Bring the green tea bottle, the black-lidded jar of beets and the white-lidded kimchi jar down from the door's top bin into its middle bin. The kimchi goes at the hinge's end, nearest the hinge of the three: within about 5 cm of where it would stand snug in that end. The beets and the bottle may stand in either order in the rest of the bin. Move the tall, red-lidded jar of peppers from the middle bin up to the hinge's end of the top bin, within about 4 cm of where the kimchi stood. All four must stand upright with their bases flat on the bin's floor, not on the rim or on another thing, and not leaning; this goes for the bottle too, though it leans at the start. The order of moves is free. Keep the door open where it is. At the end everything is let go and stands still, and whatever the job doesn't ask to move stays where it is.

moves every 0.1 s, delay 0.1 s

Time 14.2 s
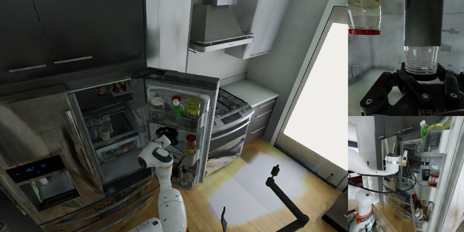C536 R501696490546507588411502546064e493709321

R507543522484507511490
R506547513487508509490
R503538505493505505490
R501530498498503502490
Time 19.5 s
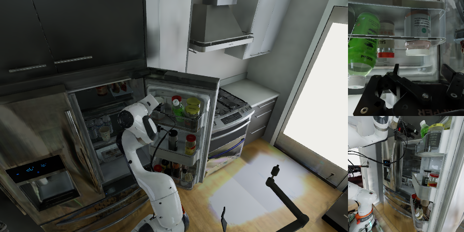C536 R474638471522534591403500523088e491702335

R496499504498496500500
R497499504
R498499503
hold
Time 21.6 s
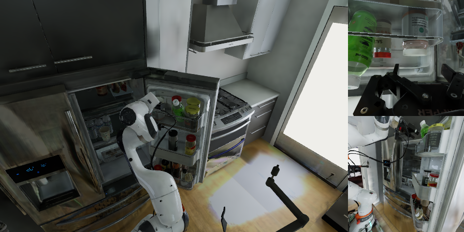C536 R473638473519536591402500520088e491702338

R511528562
R509530573
R504522561
R500512544
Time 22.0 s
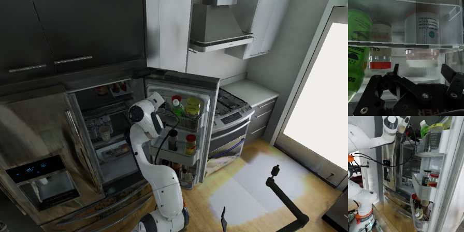C536 R478648490519538591402500520088e491701342

R496501522
R496493507
R496490502
R497490501
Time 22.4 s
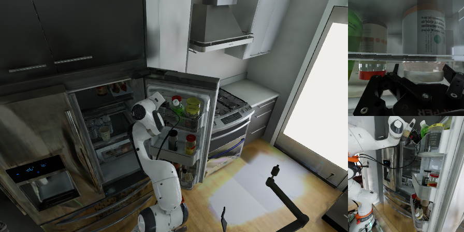C536 R478650495519538591402501520089e490700346

R496492502
R495493502
R495493502
R495493503
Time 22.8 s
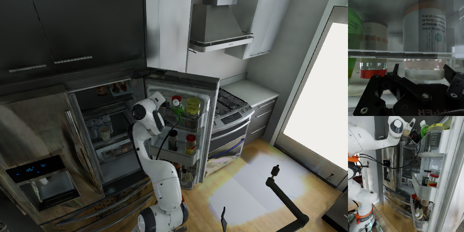C536 R478649495519537591402501520089e490700346

R496494503502500500460
R497496502501500500460
R499497502501501500460
R500498502501501500460
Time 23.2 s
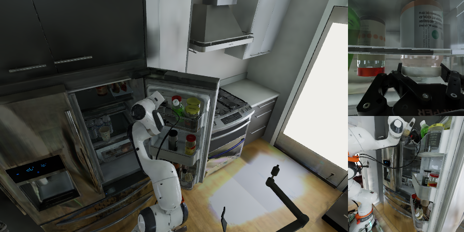C536 R477648495518536591402500519074e490700346

R501499502501501500460
R502499502501501500460
R503487499501501500460
R505475496502501500490
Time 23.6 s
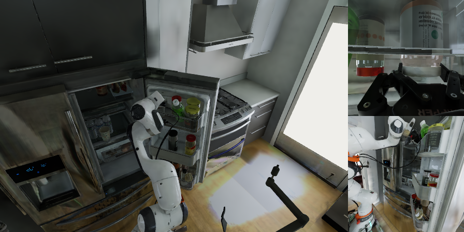C536 R477648495518536591402500519074e489699347

R510461490504502499490
R513449483506503499490
R516443478507504498490
R517441475508504497490
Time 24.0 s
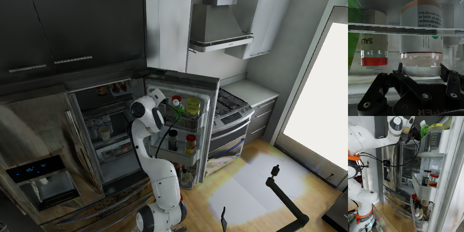C536 R480639493520532592403498522074e488699348

R511456481505503496490
R506471488503503496490
R503483493501502496490
R501489495500501497490
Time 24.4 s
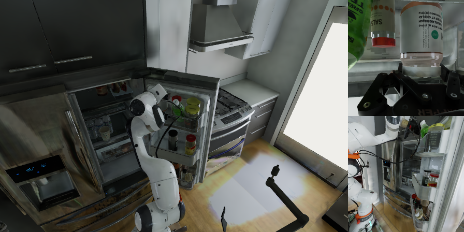C536 R482630490523528593403498524074e486698348

R501490495500501497490
R503490494
R503490493
R503491494
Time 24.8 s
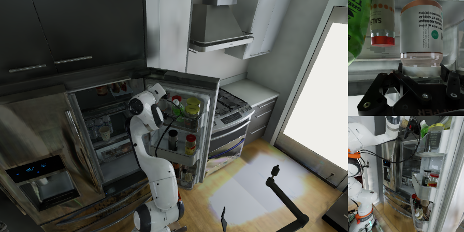C536 R482629490524528593403498525074e486698349

R502493495
R500497497
hold
hold
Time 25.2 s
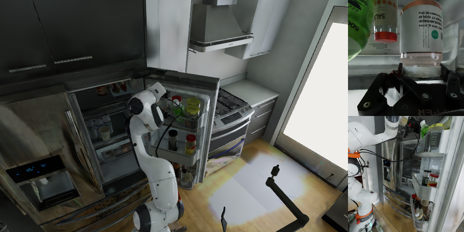C536 R483627488524527593403500525074e485698349

hold
hold
hold
hold
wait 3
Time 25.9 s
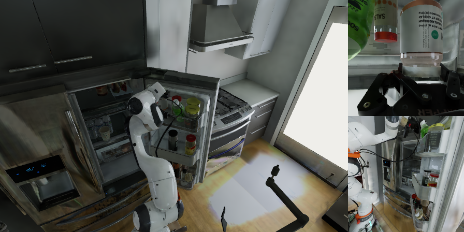C536 R483628489525527593403500526074e484697349

hold
R496482494501501500490
R493463489502503500490
R487453476501505500490
R481451466499506500490
R473469453496506501490
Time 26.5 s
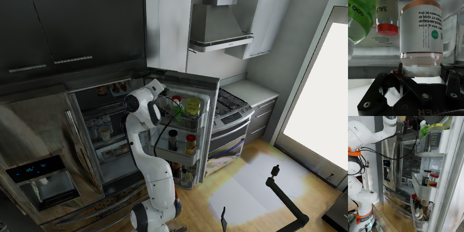C536 R480618482528526592404500529074e481696350

R470486444494507502490
R472509442493508502490
R475526443493509504490
R481544454495508503490
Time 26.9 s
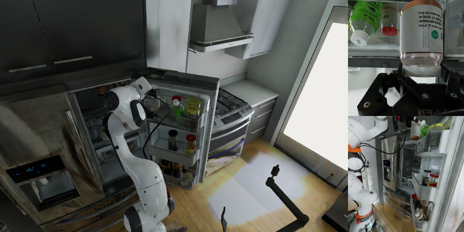C536 R470617465534534588406501535074e476695347

R485558463496507503490
R490574473498506502490
R493586479499505501490
R496595486501504500490
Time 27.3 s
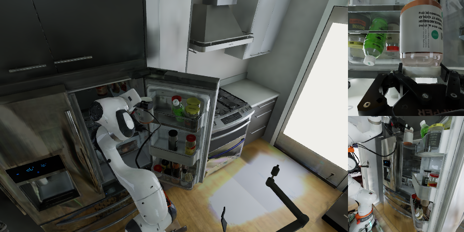C536 R464632457539539584409501542074e481698337

R498599491502503500490
R501601500503501499490
R503602506504500499490
R507598517505499499490
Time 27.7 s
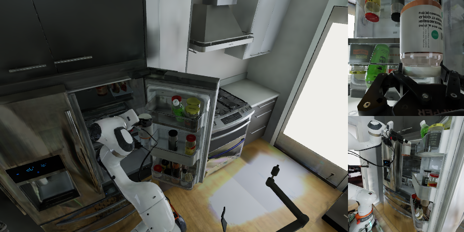C536 R462659456543539581411502546074e490705326

R510593526506499499490
R515577536508498499490
R518562542509498499490
R521540546509498498490
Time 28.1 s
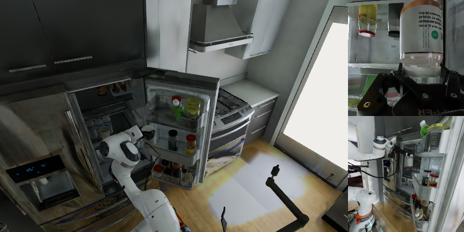C536 R466683467545533583412502547074e496710322

R522524549510499498490
R524513551509501498490
R525508555509503498490
R523513551506505499490
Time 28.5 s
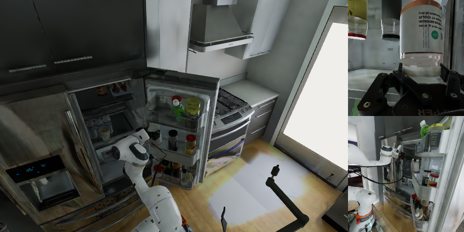C536 R473691481546525585412502547074e495709325

R521517546503506501490
R517528536499507503490
R514537527496508505490
R510543516495508506490
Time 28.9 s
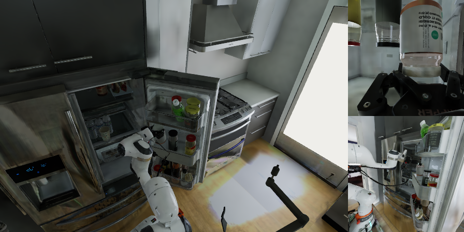C536 R478701492551526582415502553074e491704331

R508547508494508507490
R507548502494507507490
R507548498494506507490
R506538496496504506490
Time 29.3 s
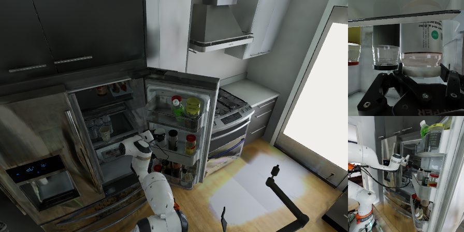C536 R479715495555533577418503557074e488701335

R506528495498503505490
R505514494500502504490
R504504495501501504490
R504501495501501503490
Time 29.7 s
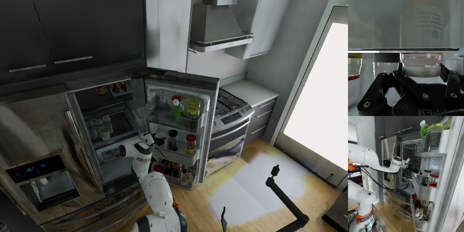C536 R480721495556535575419502559074e488701336

R503501495
R503501495
R503502495
R503502495501500503515
R503502495501500503515
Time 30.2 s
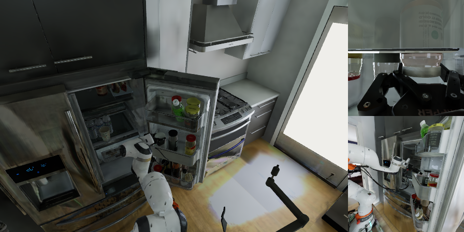C536 R480721495556535575419502559074e488701335

R503502495500500502515
R502503496500500502508
R501506497
R500509498
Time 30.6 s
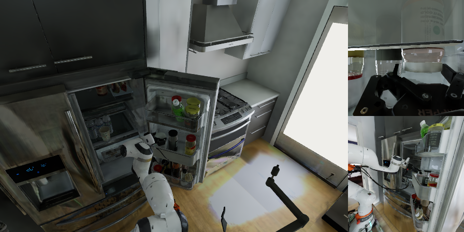C536 R481719494555535576419499559089e489701334

R499510499
R500508500
R500505500
R500502500
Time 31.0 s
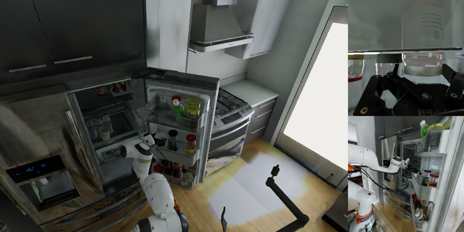C536 R480721494555535575419500559089e489702334

hold
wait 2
R490492483
R481483466
R485474451499503500500
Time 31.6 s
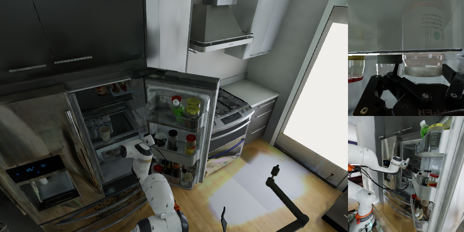C536 R479720492556535575420499560089e490703332

R495470443499505500500
R525467440498508499500
R550466439498511499500
R570466440498514499493
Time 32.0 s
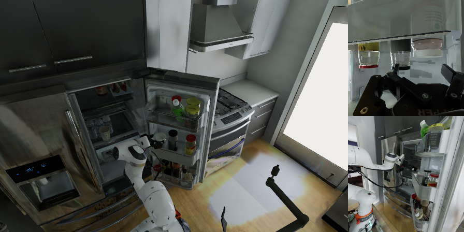C536 R482709476562535570425499566089e492708324

R577466441498515499493
R568470450498513499495
R556473458498511500500
R529483477498506499500
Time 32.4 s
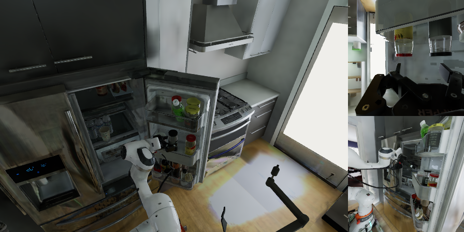C536 R504701461572535560436498577081e494714314

R508492492497502499500
R497498500497500499500
R495499502497500499500
R495498502497500499500
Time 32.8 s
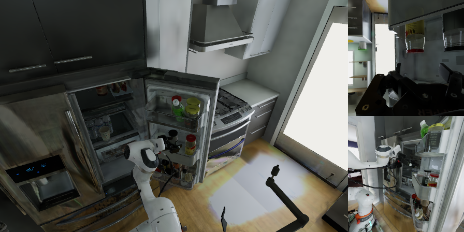C536 R508699458573535559437498578081e494716311

R495498502
R496498502
R496498501
R497497501
R498496501
R500496501
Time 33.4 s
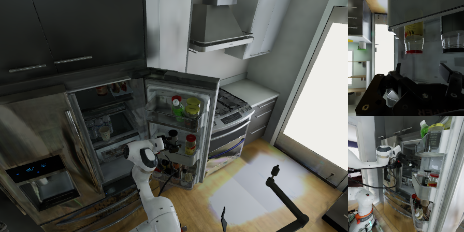C536 R506699459572536559437500578081e493715312

R502497500
R502498500
R502500499
hold
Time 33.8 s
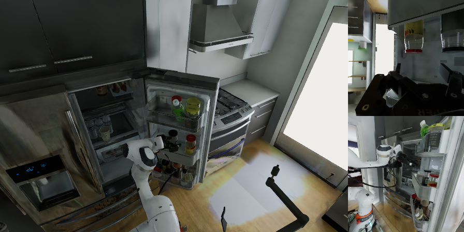C536 R506698459573536558437500578081e493714312

hold
hold
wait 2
R518511516
R537521532
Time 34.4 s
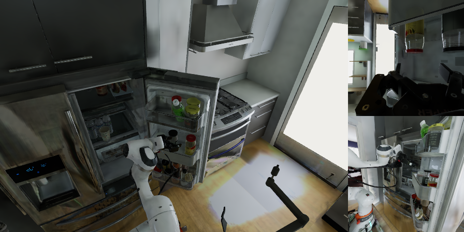C536 R507699459573536558438500578081e493714313

R556531549
R567534560
R559528556
R547520550503500499500
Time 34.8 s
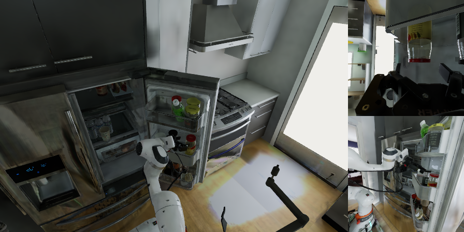C536 R526710471573539557438501578081e494712318

R530510540503499498500
R519504533504499498500
R510499522503499498500
R504497514503500499500
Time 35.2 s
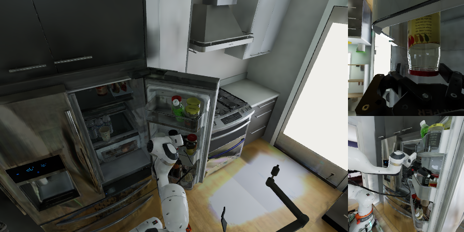C536 R533714479573538557438502578082e494709324

R500496510503499499500
R500497509504499499500
R500497508504499499500
R500497508504499499500
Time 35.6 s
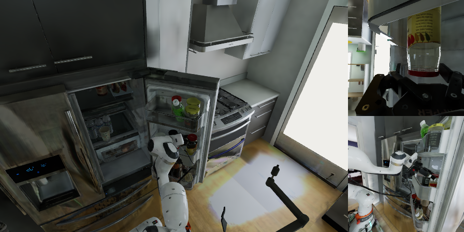C536 R534714479573538556438502579082e494708325

R500497508503499499500
R500498508503499500500
R499500506502499500460
R499500504501499500460
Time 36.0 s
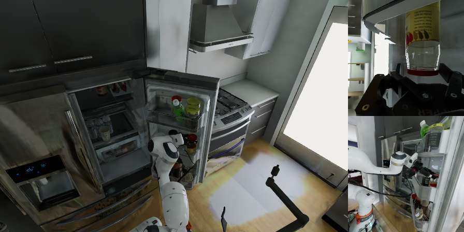C536 R534713481573536558438500578079e495708325

R500500502500499500460
R501500500500500500460
R501501500500500500460
R501501500500500500460
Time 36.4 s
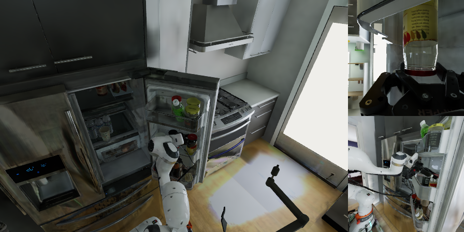C536 R534713481573536558438500578067e495708326

R497491499500499500460
R492481499500498500490
R482469496502493498490
R472458492503488497490
R461450484506481494490
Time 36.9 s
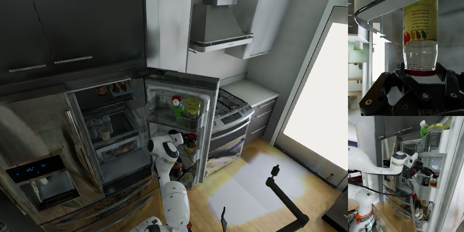C536 R531710482571534561435500576067e496709325

R456447476509477491490
R462451470513476489490
R472456466517477486490
R482458466517482486490
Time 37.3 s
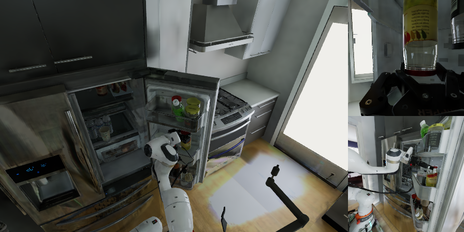C536 R520697480558521578420498560067e500716318

R487459469516486488490
R492468478509492492490
R495476486503497495490
R496482491500499496490
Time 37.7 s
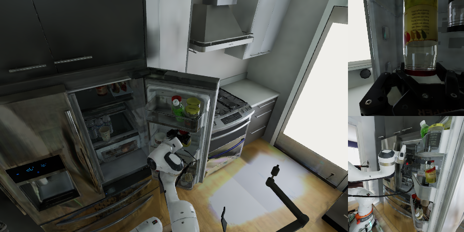C536 R519690474551509585414498552067e504724311

R495485494500500497490
R495485494
R495485494
R495485494
R495485494
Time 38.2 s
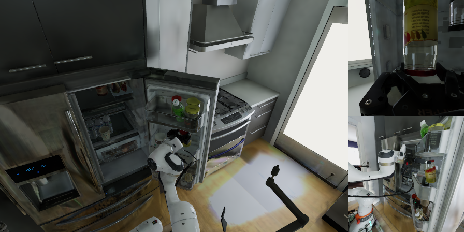C536 R519690474551508585414499552067e504724311

R496486494
R498489495
R501494496
R502498498
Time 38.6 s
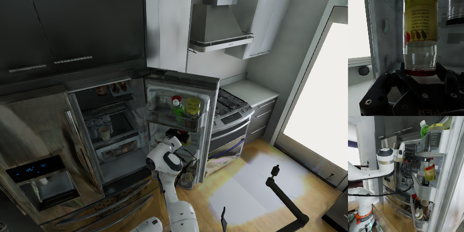C536 R517686473551507586414500551067e504724311

R502501499
R501502499
R500502499
hold
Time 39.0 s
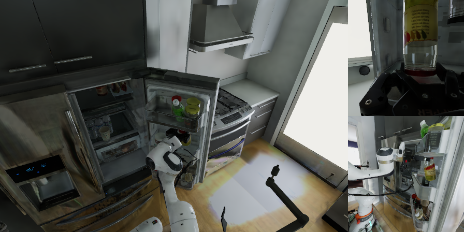C536 R518686473552507585414500552067e504725310

R490502487500491500490
R480502475500483500490
R471502464501478500490
R468503455502476500490
R470504454502479500490
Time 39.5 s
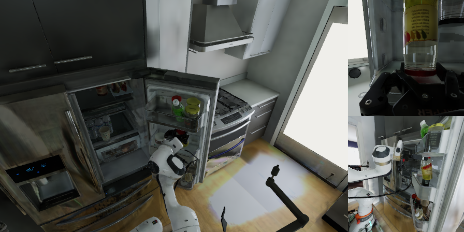C536 R512685467538509592407500538067e507733306

R470505456502483500490
R470504458502486500490
R469504460502489500490
R468501457499491500490e484529473
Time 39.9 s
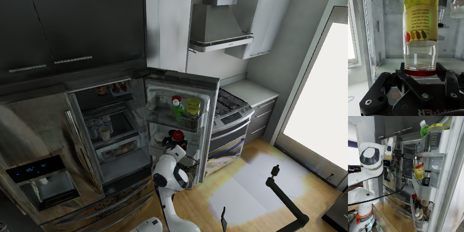C536 R506684454523508597403500523067e509746299

R468498454496493501490e480523473
R469484455489497502490
R470472459483500502490
R471450473480503503490
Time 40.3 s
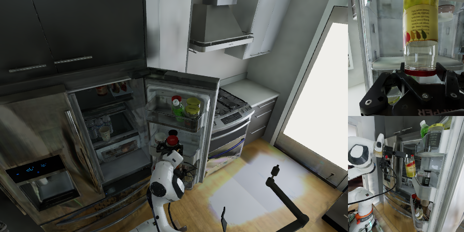C536 R497682440518517597402499518067e505749294

R474431487479505503490
R477415506484507503490
R477406522488507502490
R478403534493507501490
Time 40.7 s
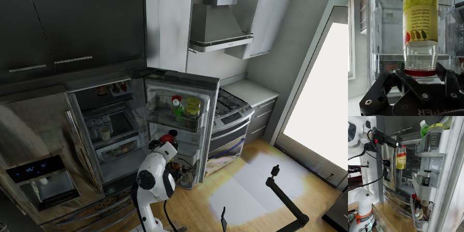C536 R491662430521532592402500522067e499735298

R480404538495506501490
R484407540497505501490
R486410540499505501490
R489415544500504500490
